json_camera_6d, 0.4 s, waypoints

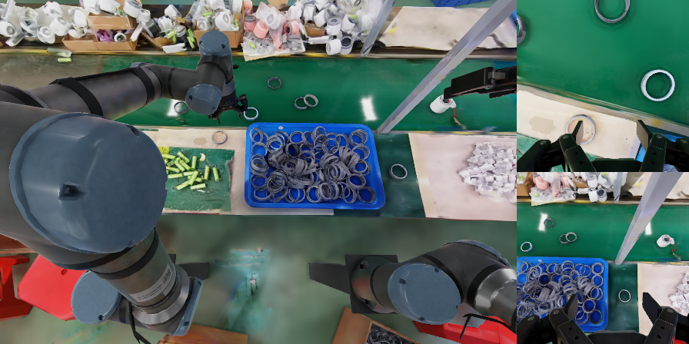R 414 -155 437, 0 -8 100, 100 -2 0, 88. L -108 -198 821, -1 36 93, 97 -24 10, 75. Camera 756, 0 -37 -93
{"right": {"position": [0.414, -0.155, 0.437], "rotation": [-0.020, -0.997, -0.077, 1.000, -0.020, -0.001], "gripper": 0.088}, "left": {"position": [-0.108, -0.198, 0.821], "rotation": [-0.257, -0.903, 0.344, 0.966, -0.237, 0.098], "gripper": 0.075}}

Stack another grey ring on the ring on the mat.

{"right": {"position": [0.414, -0.155, 0.437], "rotation": [-0.020, -0.997, -0.077, 1.000, -0.020, -0.001], "gripper": 0.088}, "left": {"position": [-0.091, -0.216, 0.809], "rotation": [-0.257, -0.902, 0.346, 0.966, -0.237, 0.100], "gripper": 0.076}}
